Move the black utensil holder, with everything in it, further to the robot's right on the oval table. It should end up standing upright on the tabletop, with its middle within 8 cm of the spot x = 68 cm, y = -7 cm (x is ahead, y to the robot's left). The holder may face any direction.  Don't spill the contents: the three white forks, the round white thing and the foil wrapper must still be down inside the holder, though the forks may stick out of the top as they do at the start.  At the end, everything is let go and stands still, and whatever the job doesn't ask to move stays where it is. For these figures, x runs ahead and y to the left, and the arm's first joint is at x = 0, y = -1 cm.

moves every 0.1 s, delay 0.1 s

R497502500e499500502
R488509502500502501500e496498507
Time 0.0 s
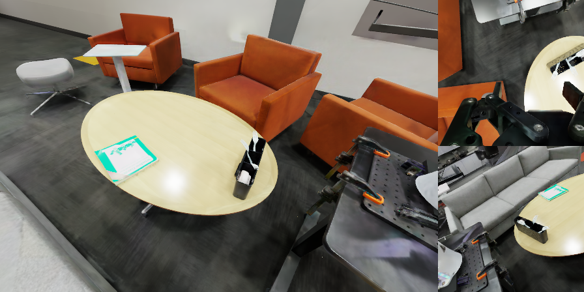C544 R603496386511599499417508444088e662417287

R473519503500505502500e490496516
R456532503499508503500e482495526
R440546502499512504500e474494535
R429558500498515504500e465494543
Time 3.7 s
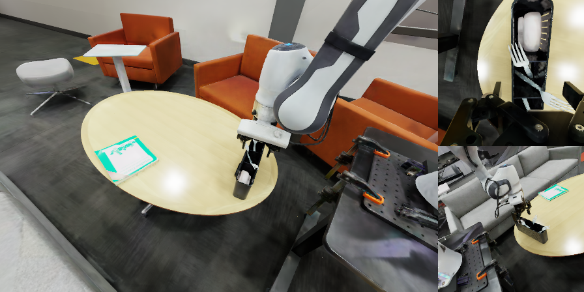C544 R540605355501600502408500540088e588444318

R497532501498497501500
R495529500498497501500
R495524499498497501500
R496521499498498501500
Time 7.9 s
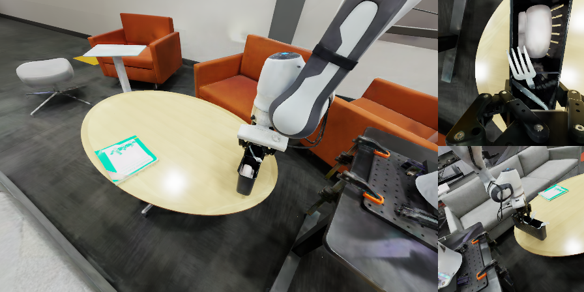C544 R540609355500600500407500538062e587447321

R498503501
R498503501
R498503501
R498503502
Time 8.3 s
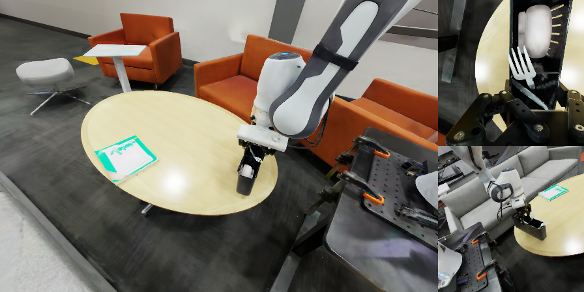C544 R540609355500600500407500538062e587447321

R498503502
R498503502
R498502502
R498501502
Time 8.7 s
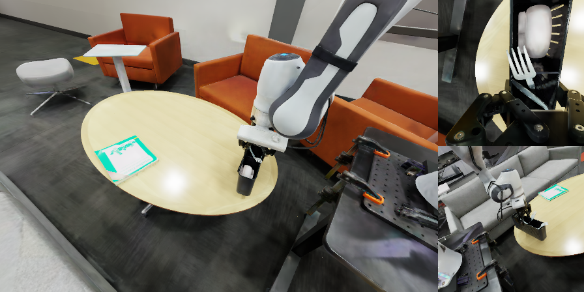C544 R540610355501600500407501538062e587448322

R498500501
hold
hold
hold
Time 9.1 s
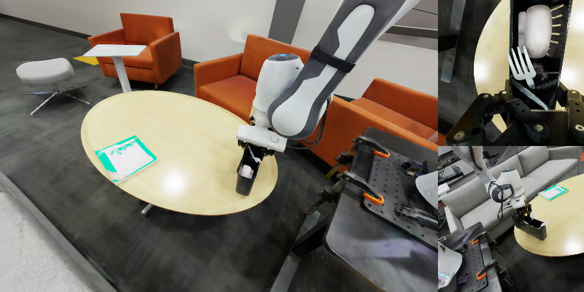C544 R540610355500600500407500538062e587448322

hold
R498497514
R495493527
R493492540
R492492546
R492494545
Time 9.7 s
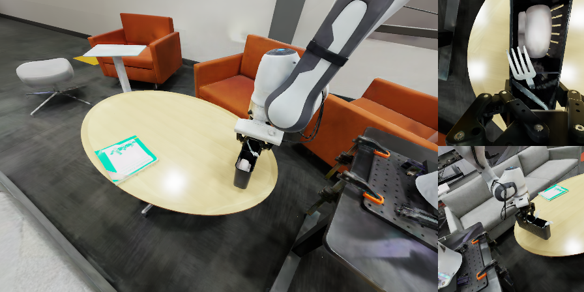C544 R538608363499600501408499539062e587448324

R491497544498498499490
R491499543498497499490
R490500541498497499490
R490502542499497499490
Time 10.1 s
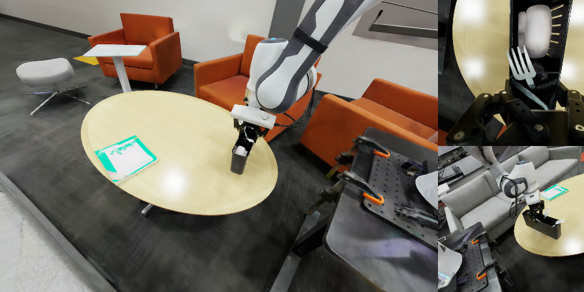C544 R536606377499600501408499540062e589450330

R489504543499497499490
R489505542498497499490
R488507543498497499490
R488509544498497499490
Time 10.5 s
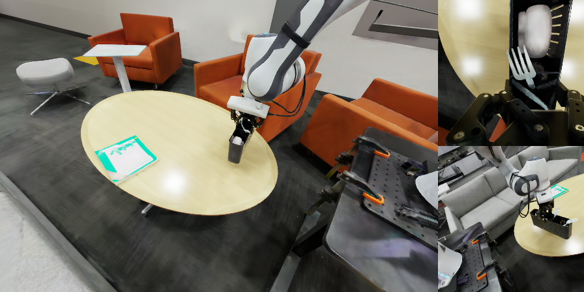C544 R534606391499600502408498540062e589454336

R488510542498497499490
R487514542498497499490
R487517540498497499490
R487519536498496499490
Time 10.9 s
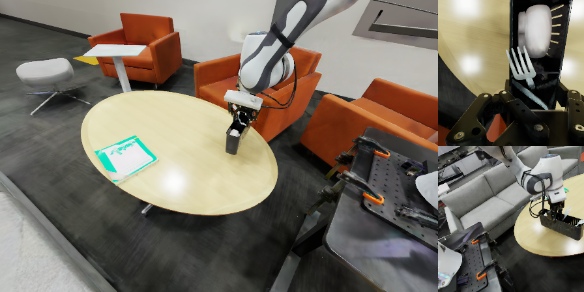C544 R532607404499600501409499541062e589461342

R488517527498496499490
R489518520499497499490
R490518514499497499490
R491517510498497499490
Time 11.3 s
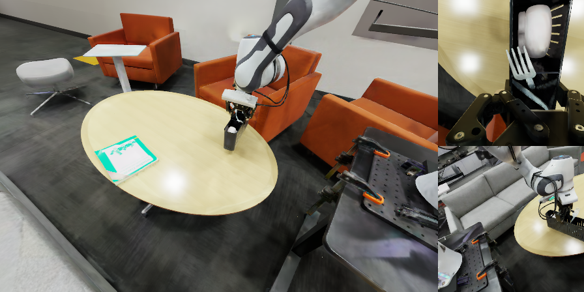C544 R530612414499600502408499540062e588469346

R493515508498497499490
R494512506498497499490
R495510504498497500490
R495510502498497500490
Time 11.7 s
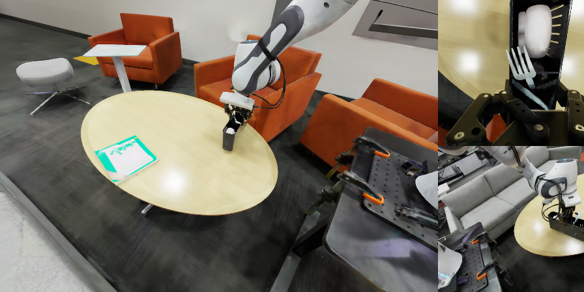C544 R529616417500600502409499540062e587474348

R496510500498497500490
R495509498498497500490
R495508497498497500490
R495507497498497500490
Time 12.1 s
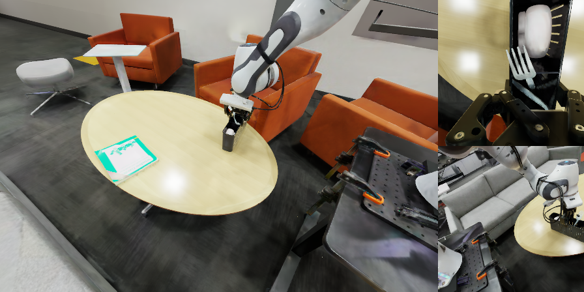C544 R529618418500600502408499540062e587476349

R495505497498497500490
R496504496498497500490
R497504495498497500490
R497503495498497500490
